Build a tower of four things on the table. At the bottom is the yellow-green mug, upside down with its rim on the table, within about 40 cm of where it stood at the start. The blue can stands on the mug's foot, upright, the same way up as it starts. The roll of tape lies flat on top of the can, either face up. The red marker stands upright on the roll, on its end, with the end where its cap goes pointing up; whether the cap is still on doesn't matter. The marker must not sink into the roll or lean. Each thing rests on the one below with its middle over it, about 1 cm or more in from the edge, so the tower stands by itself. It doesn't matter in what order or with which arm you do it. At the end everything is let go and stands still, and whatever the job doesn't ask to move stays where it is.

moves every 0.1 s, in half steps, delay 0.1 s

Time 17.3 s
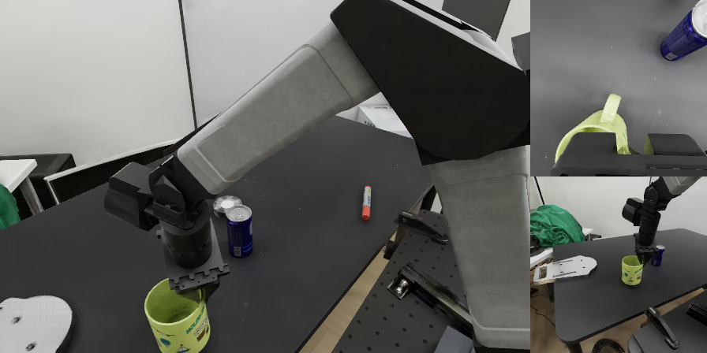C534 R473618329489593535594499534005

R510484456501468507495
R505486459501470509495
R502488466501474509495
R501490472499478508495
R499488478499482508495
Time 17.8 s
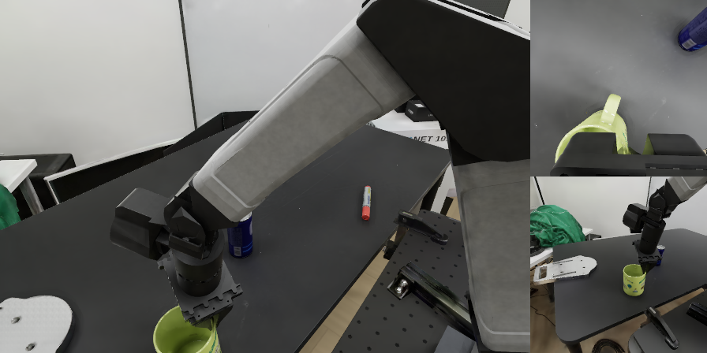C534 R477621321484594531586497552005

R494486482501486509495
R495492487499490508495
R494496489499494508495
R495502491499496506495
R497506492499496506495
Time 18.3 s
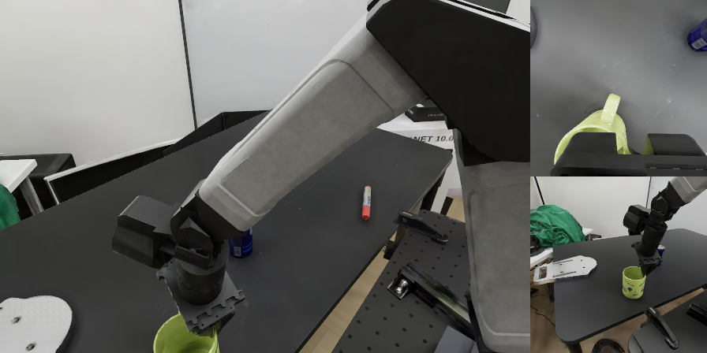C534 R477622319481593531582498557005

R497506492498496506495
R501504494
R501504492
R503504493
R501504492
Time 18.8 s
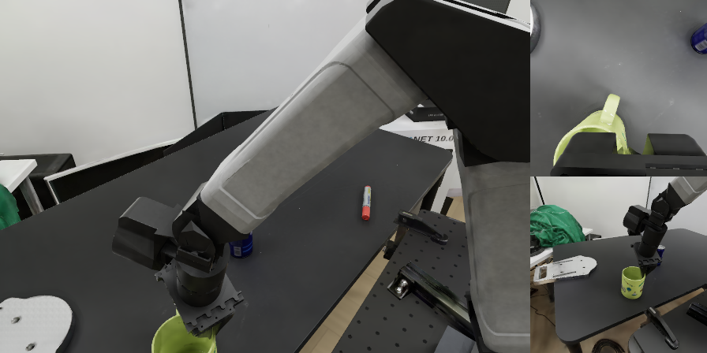C534 R476622319479593531582499558005

R503504493
R503504493
R502504494
R504504495
R504504495
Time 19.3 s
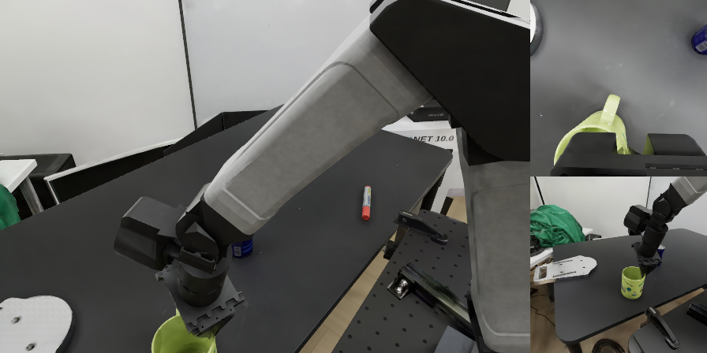C534 R476622319478592531581500558005

R504504495
R504504495
R504504495
R504502495
R503502497
R503502497
R503502497
R502502496
R503502497
hold
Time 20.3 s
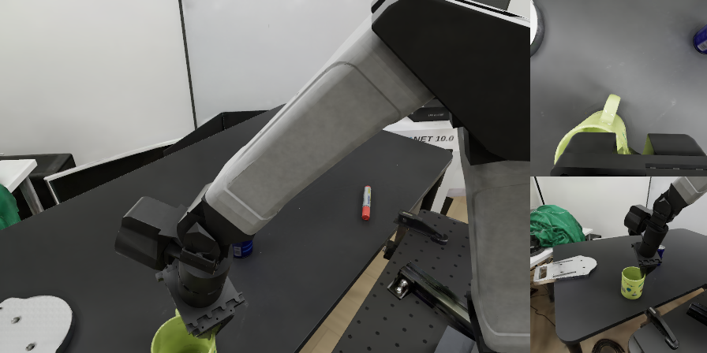C534 R476622318477593530581501558005

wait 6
R500502500501500498531
R500502500501500498531
R499500502502502501525
R491496511507502503500
R490496513507502503500
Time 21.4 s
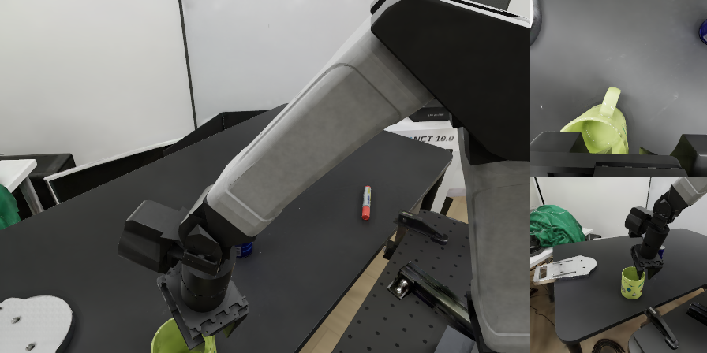C534 R478623316479594526581502559037

R490494513507502503500
R490496513507502503500
R491496511506502502500
R495482511504502502538
R497466512502504501538
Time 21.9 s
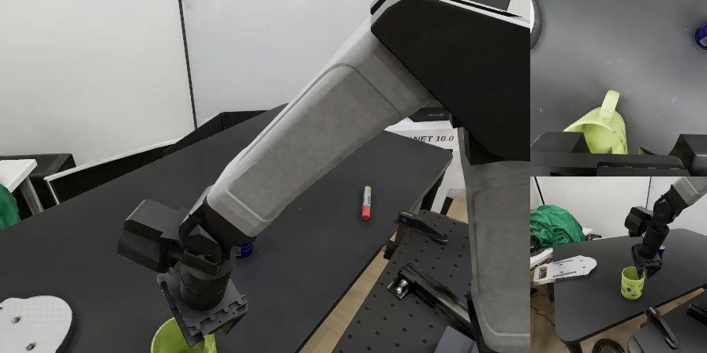C534 R477623318478593529581501559042

R493450512497506497525
R482434516493508497500
R462438523486514498500
R458454528477520497500
R460480528470524494500
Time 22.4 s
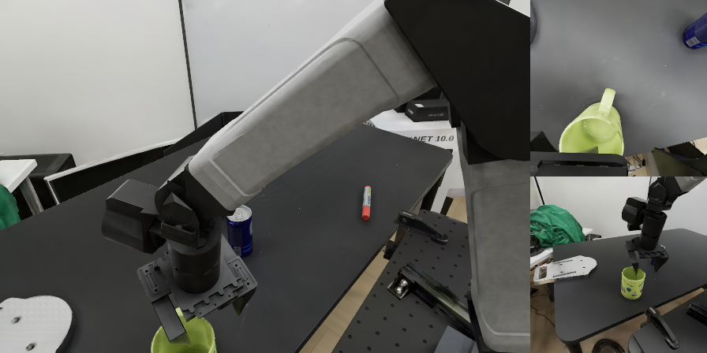C534 R477615319487596526582496556075

R466496523465524490500
R465498520465524491500
R461494520465524496500
R459484519468522499500
R462476518468522499500
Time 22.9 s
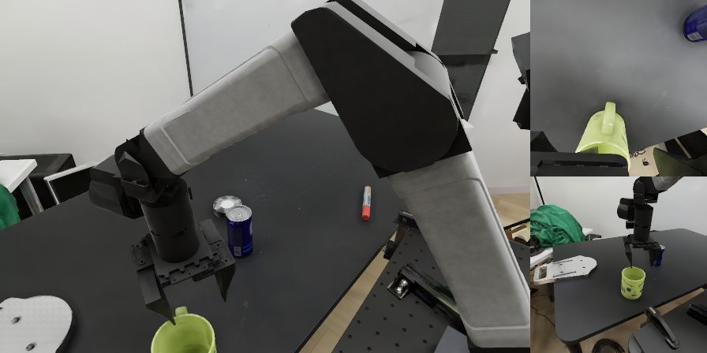C534 R472614324501600509589495545075

R464474519470520500500
R465476520471520501500
R467482521471520501500
R470484520471520501500
R474498515477516503500
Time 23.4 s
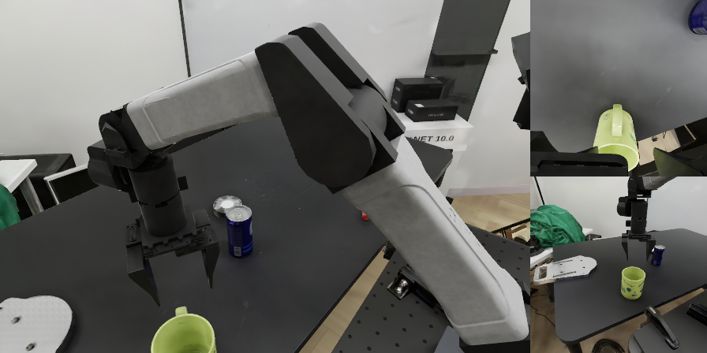C534 R466611328506599492593498536075

R481508509483514504500
R490512504486510503500
R495512502488508502500
R495512507491508501500
R494512508491508501500
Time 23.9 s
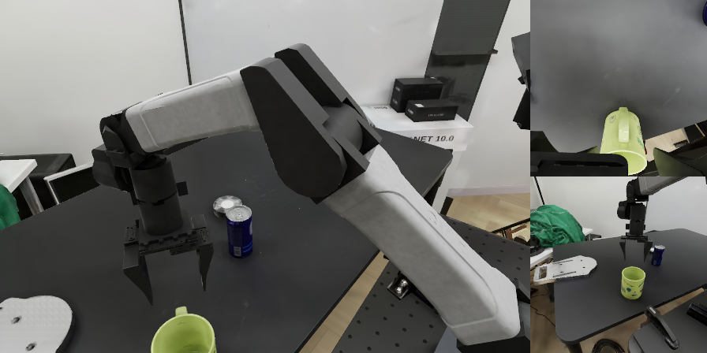C534 R464613328505599484595500532075

R493512510491510501500
R496506509493508501500
R496500509495508502500
R496496509496506505500
R496494509494506504500
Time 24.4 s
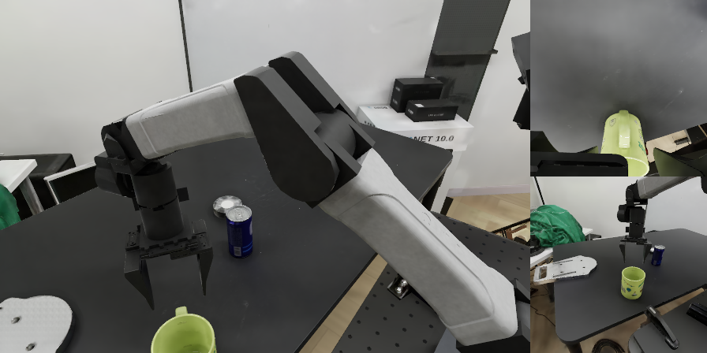C534 R464616328506598482595500531075

R499494508495506502500
R496496509497506503500
R498496510497506503500
R498498504
hold
hold
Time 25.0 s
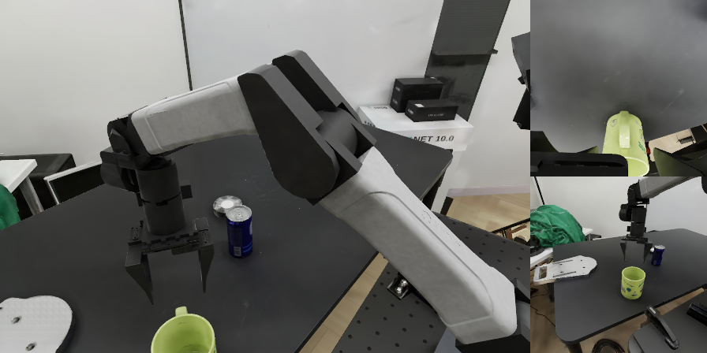C534 R463615330504598480596502528075

hold
hold
hold
R501518498497498497493
R499536497493498495493
R502554494491498496492
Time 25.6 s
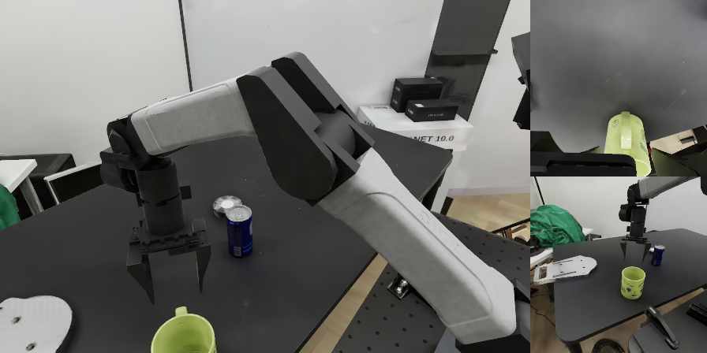C534 R463616330504598479596502527067

R506558492489498495500
R505540493492498499500
R503536497494498499500
R502532501496496500500
R504534500496496500500
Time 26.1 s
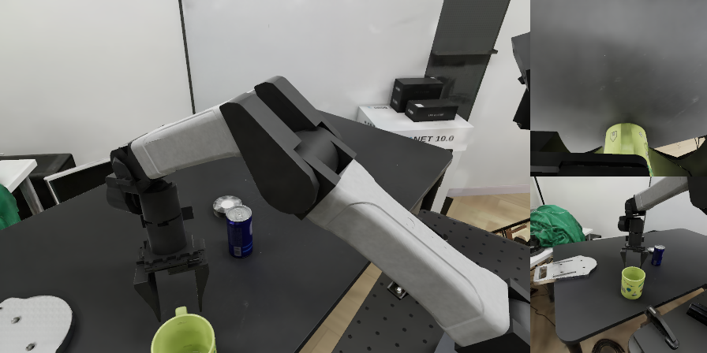C534 R463625328508596474596500527061

R501530503495496502500
R500522504
R500520504
R498518504498496504500
R499520502
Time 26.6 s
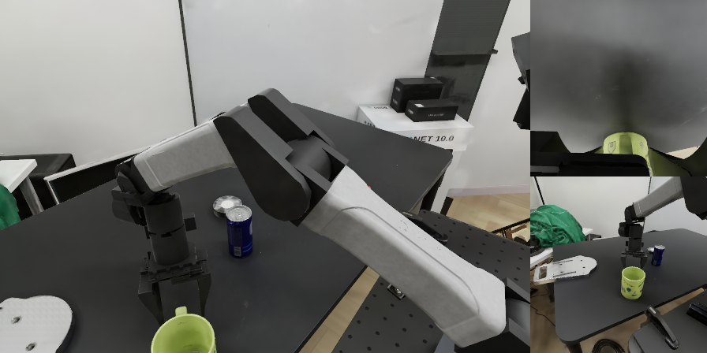C534 R464630327508595471596500526061

R501520503
R500514504
R498506506
R498502506
R498502506
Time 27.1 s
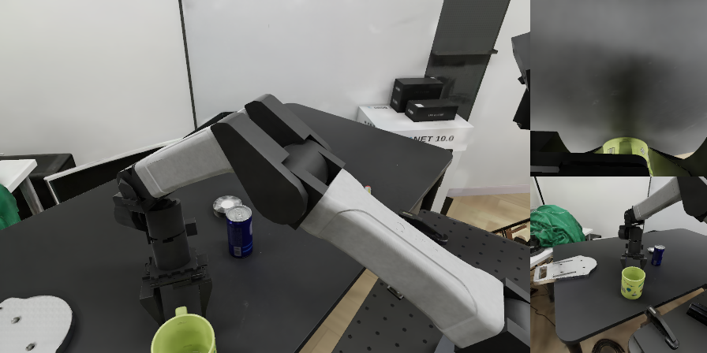C534 R464633327509595470596499526061

R499502506
R498502506
R500502504
hold
hold
hold
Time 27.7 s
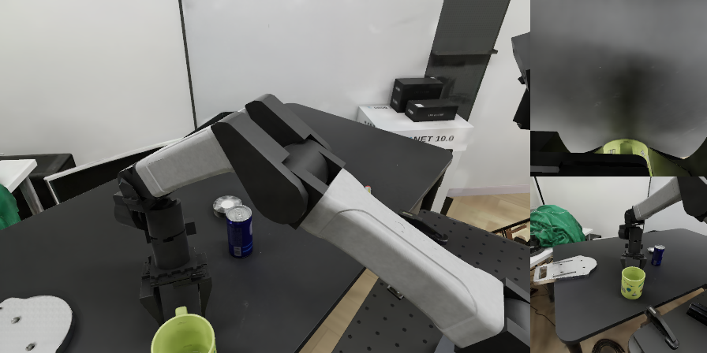C534 R464633328508595471596501528061

hold
hold
R503500499498500499460
R503500499498500499460
R501500498498500499460
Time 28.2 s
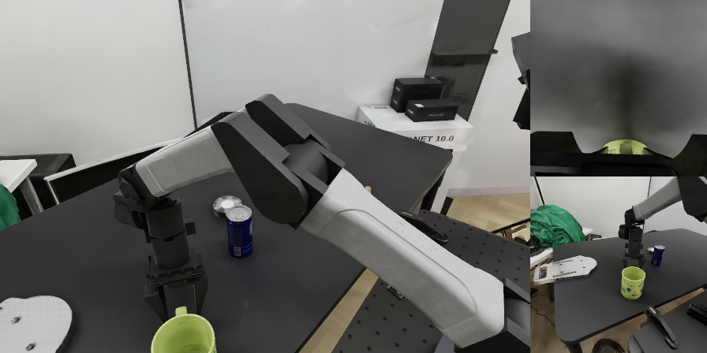C534 R464633328507595470596501528035

R501500498498500499475
R500502500501500498485
R500500500501500498485
R500500500501500498485
R491456505504500506490
R482410512508500512490
R488388517513504514490
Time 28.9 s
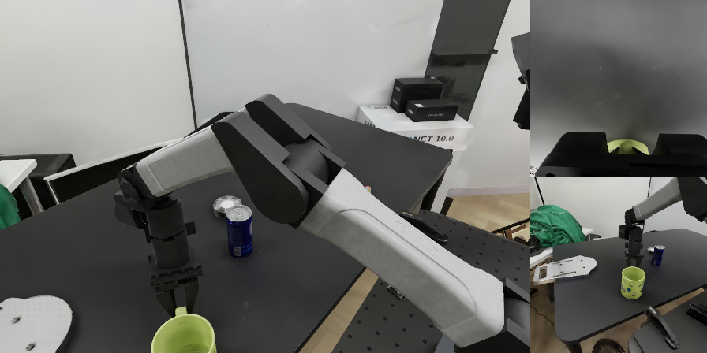C534 R464633328508595470596501528015

R493368521520506519490
R502366525525510524490
R513382525527512523490
R527408524528516516490
R537424525529518513490
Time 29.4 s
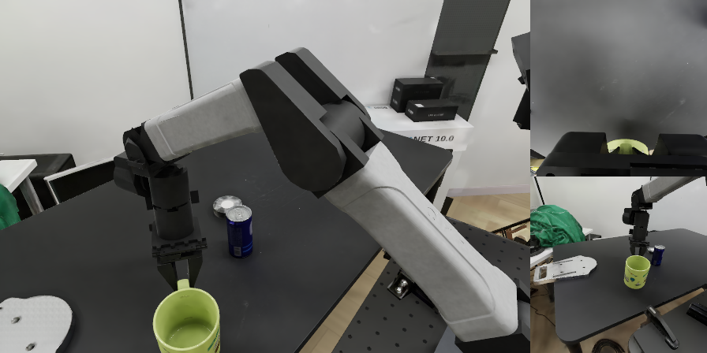C534 R465619332500598483596505527015

R544428525532520512490
R544424530536522513490
R547422533540522513490
R552424537542524514490
R557432540545524513490
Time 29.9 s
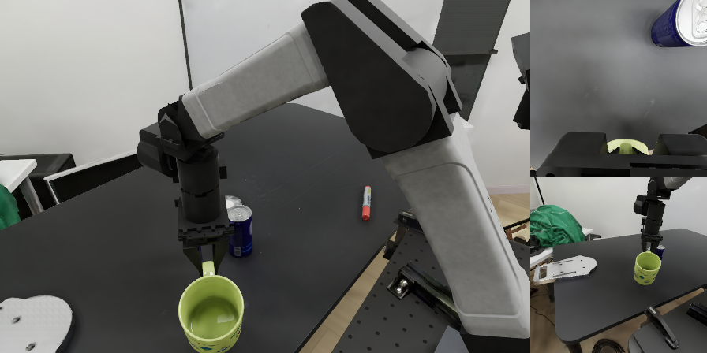C534 R475612337495600504598504519015

R563438542546526509490
R566442544547526507490
R568444544547526507490
R569448547548526505490
R571452548549526503490
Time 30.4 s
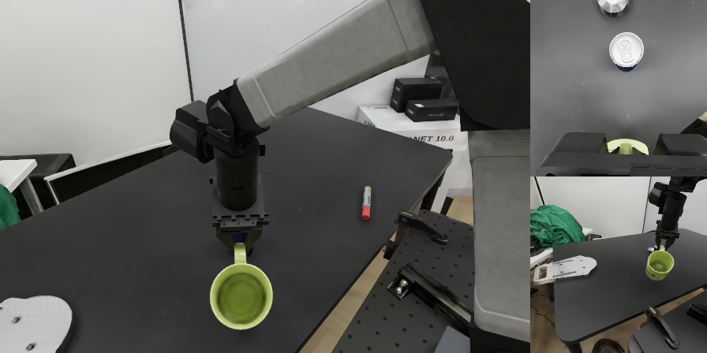C534 R488606344494595530600504508015

R571458548549524502490
R571464548549524502490
R569468547550524500490
R570472545551526498490
R569476542552524496490
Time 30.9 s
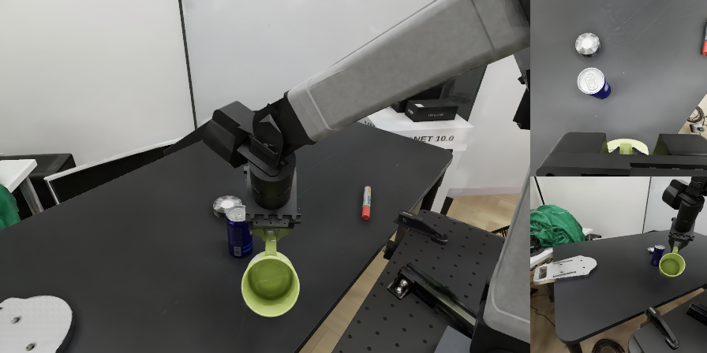C534 R500605352500583555600502497015

R569478542553524494490
R569478542553524492490
R570476541553524492490
R568474540552524490490
R569470538550524489490
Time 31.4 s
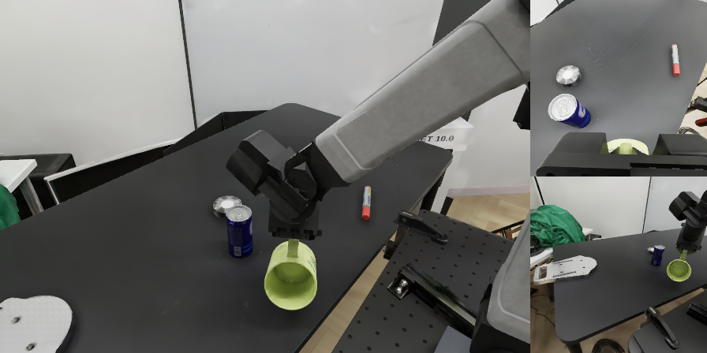C534 R511608358510564576599500486015

R564470534549522488490
R563474531545520487490
R561484524539520486490
R559494519531518483490
R554502510523516482490
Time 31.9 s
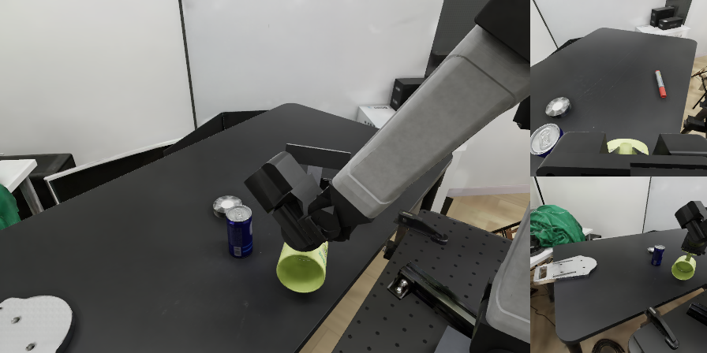C534 R518607365518542589597504478015

R545502506520514484490
R537500505515512489490
R529494504512510492490
R525494502509510493490
R521494502510510496490
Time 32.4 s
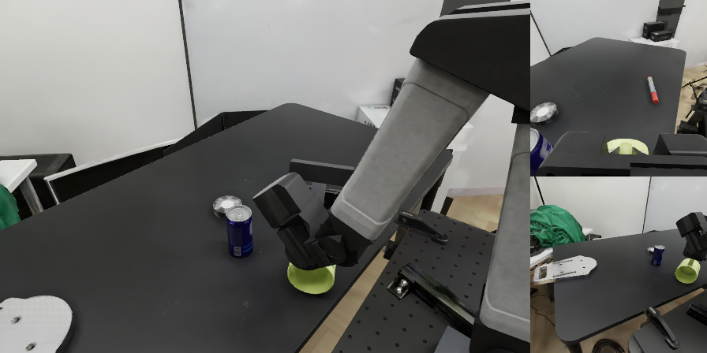C534 R522611366523535591597500475015

R519496502510508498490
R520500500508508497490
R519500497506506496490
R519498495504506495490
R518498493502504496490
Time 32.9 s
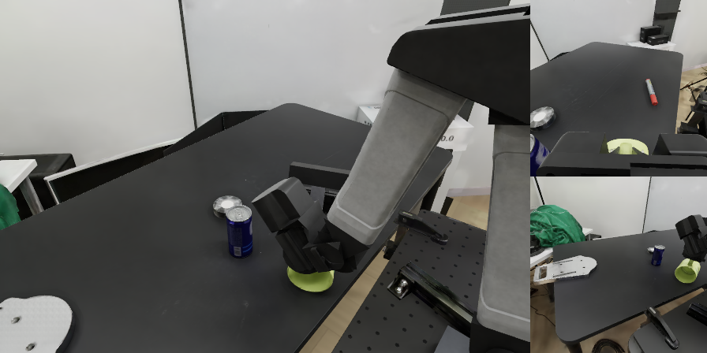C534 R522612367525531592596501473015

R518498493
R518498493
R518498493
R518498494
R513498495
R509498495
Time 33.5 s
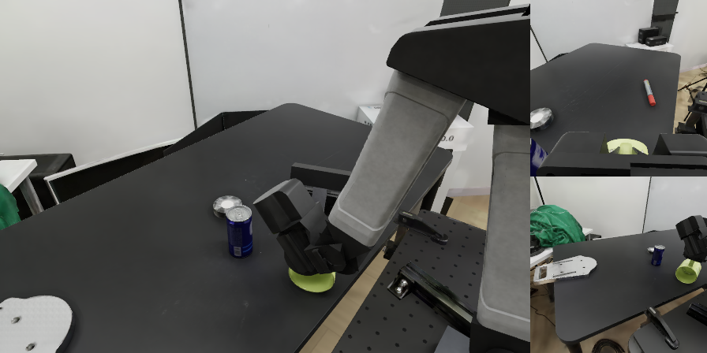C534 R523612367526530591596501472015

R505498498
hold
hold
hold
hold
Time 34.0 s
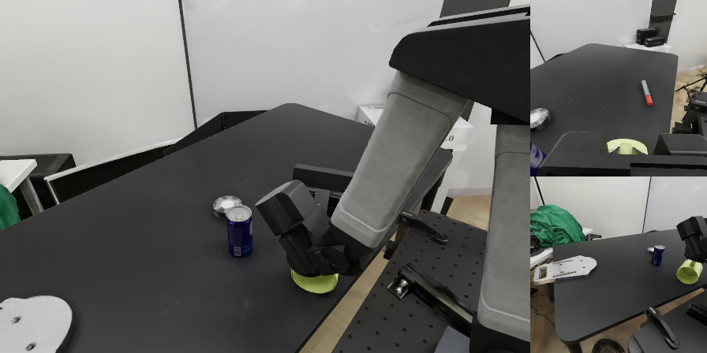C534 R524612366527530591596500471015

hold
hold
R497498501502500501514
R497498501502500501514
R497498501502500501513
R495498502
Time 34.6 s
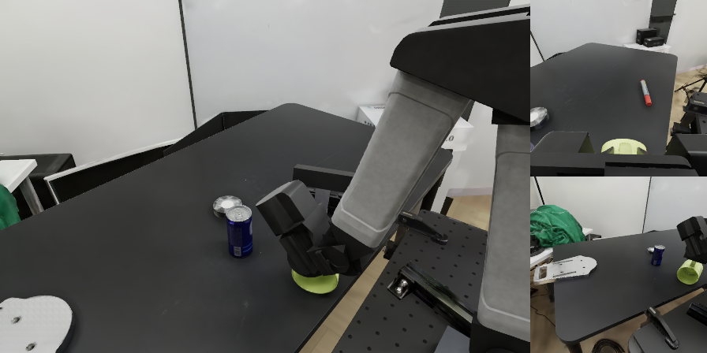C534 R525612366528530591596499471030

R495498502
R495498502
R495498502
R492492503494500508500
R488484503488498512500
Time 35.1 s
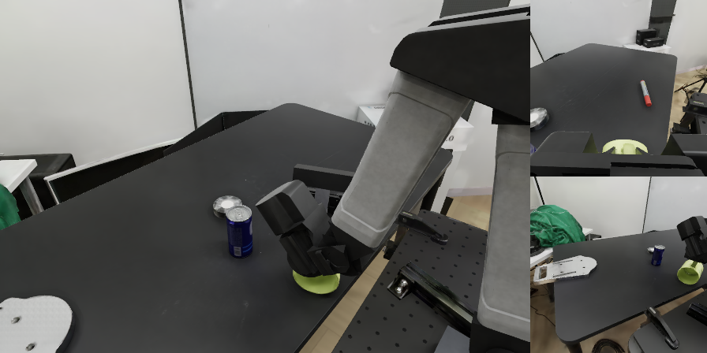C534 R525612366528530591596498471027

R482484506481498520500
R469486513477498527500
R467500510469498528500
R468508504461498529500
R464510502458498532500
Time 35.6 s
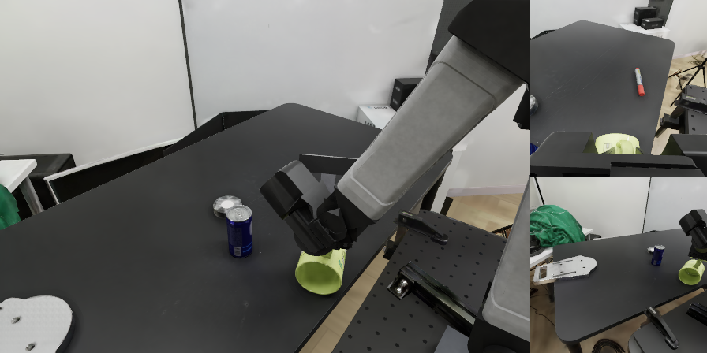C534 R528612364530548583595492470027

R461508501457498534500
R458506502455498533500
R461506499454498532500
R461506499454498532500
R464512493452498532500
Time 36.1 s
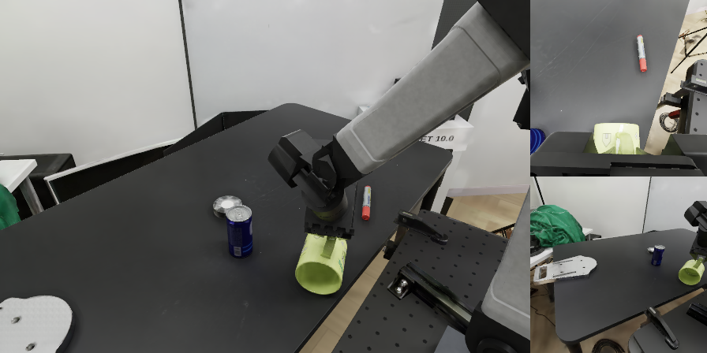C534 R528614363525574563595493470027

R465518490449498528500
R469520487445496527500
R468516488448496526500
R470512489448496526500
R470512489448496526500
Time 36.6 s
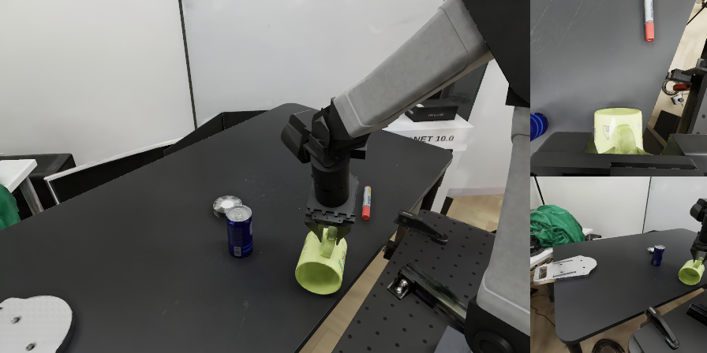C534 R527617361517593533595495468027

R470512489450496526500
R469506491451496529500
R471500492453496530500
R471496496453498528500
R471494496455498529500
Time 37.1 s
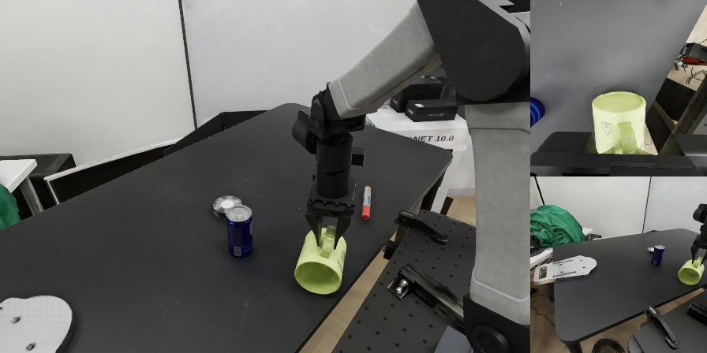C534 R526618359506600501595495468027

R472494499455498529500
R475492498458498528500
R477496499459498526500
R477500497459498526500
R480504500472498521500
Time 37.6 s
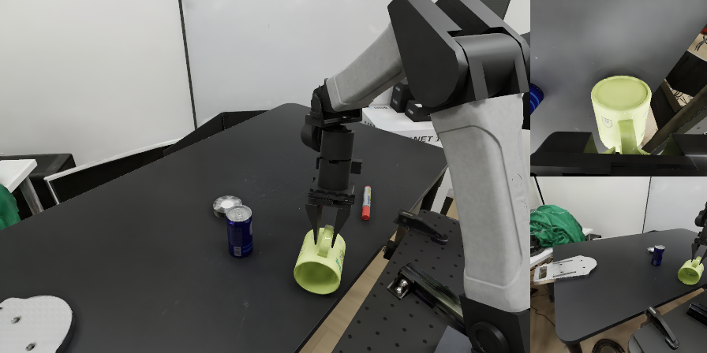C534 R524616357494595470595497469027

R484506502485498515500
R486500503493498510500
R488500503495500507500
R490502502496500505500
R491502501496500505500
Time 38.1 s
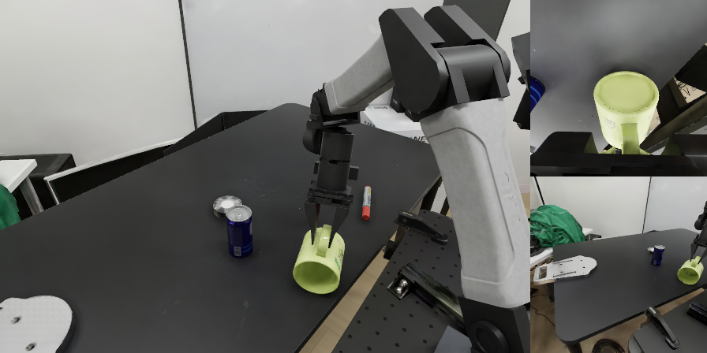C534 R522616357488592463595500470027

R494504499
R496502500
hold
hold
hold
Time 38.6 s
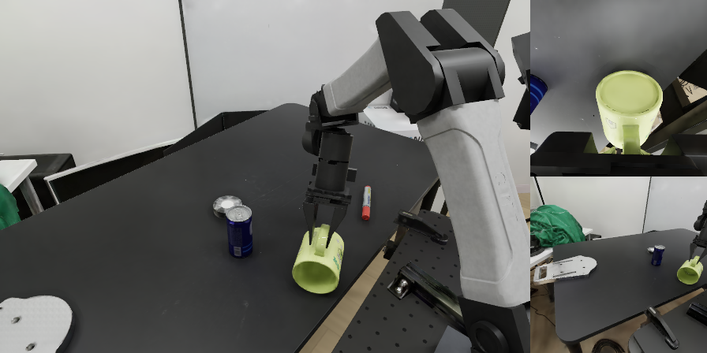C534 R521616357487591462595501470027

hold
hold
R500500500500500500472
R500500500500500500472
R502500501500500500485
R502500501500500500486
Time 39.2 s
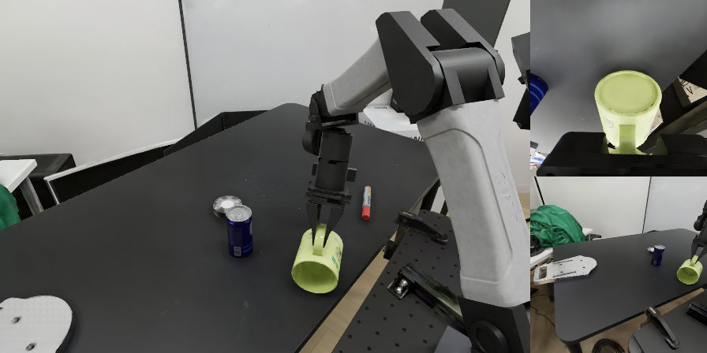C534 R521616357486591462595502470015

R502500501500500500486
R498464506513500499490
R493426512529500499490
R492422514541500496490
R491424516551502492490
R489450515553502488490
R492474508546504483490
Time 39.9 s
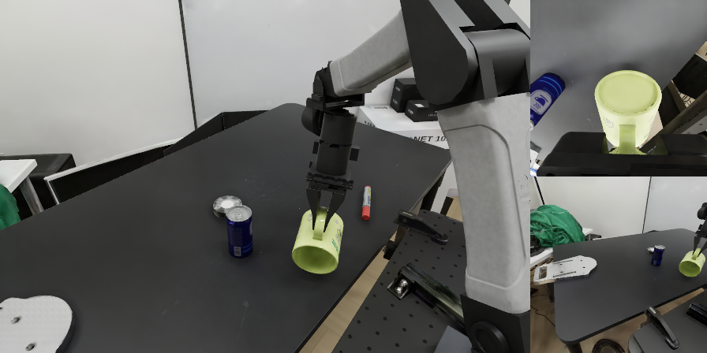C534 R521609361488597480596506471015

R500488504545506482490
R502488512547508481490
R503482514551508483490
R501480518553508483490
R501480518555508484490
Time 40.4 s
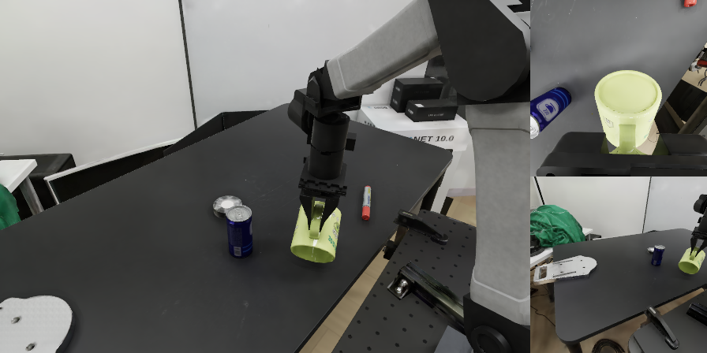C534 R519610363498600507596504473015

R504482517554508482490
R506484518552508481490
R509488519552508481490
R509492524554508480490
R511494526556510480490
